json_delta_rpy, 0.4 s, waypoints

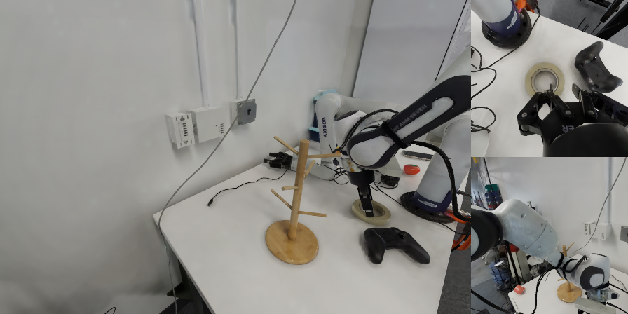R 558 -203 54, -35 -15 -92, -40 92 0, 52. Camera 442 469 525, 70 -55 -44, -63 -78 -3

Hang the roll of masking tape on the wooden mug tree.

{"arm": {"position": {"x": -16.9, "y": -4.5, "z": -34.1}, "rotation": {"roll": -0.1, "pitch": -0.1, "yaw": -0.4}, "grip": 0.61}}
